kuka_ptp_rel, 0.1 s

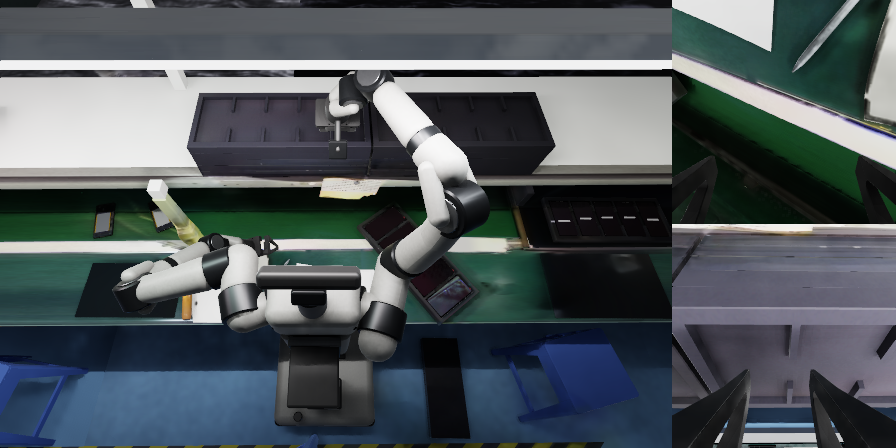R joints 0 161 64 -100 42 -56 -62, 432 -51 636, 37 0 -93, 0 100 0, 39. L joints 2 83 -30 -123 -83 -30 -2, 313 202 124, 27 -53 -80, 1 83 -55, 89. Camera -199 -39 1317, 46 -1 -89, -1 -100 1

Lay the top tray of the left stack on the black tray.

R: PTP_REL {A1 0.29, A2 0.59, A3 0.02, A4 0.64, A5 -0.08, A6 -0.17, A7 0.09}
L: GRIP(90.0)
